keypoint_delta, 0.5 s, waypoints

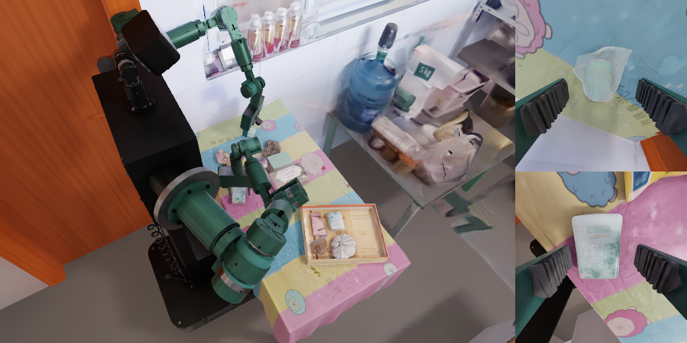R -75 1189 747, 1 100 6, 100 -1 -1, 71. L -44 1184 1103, -17 98 7, -39 0 -92, 75. Camera 1230, 0 81 58, 100 0 0

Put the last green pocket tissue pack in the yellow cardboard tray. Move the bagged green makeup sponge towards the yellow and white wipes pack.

R500519501494500500503501499 L496523501498501497502500506
